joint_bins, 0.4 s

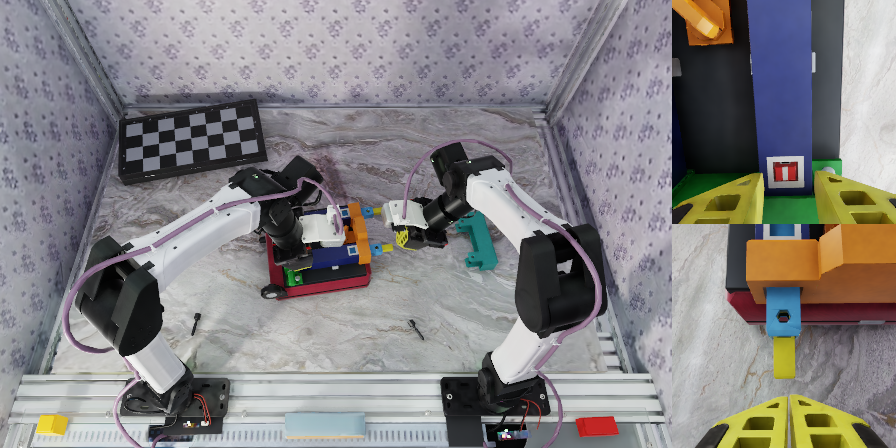R joints 14 97 71 -59 -35 -84, 284 -137 110, -7 56 -83, 99 16 2, 0. L joints -42 96 79 -62 9 40, 245 63 129, 5 -23 -97, -99 -16 -1, 23. Camera -170 -2 953, 50 0 -86, 0 -100 0

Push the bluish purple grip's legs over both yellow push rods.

128 128 128 127 128 127 0 128 128 129 128 128 128 66
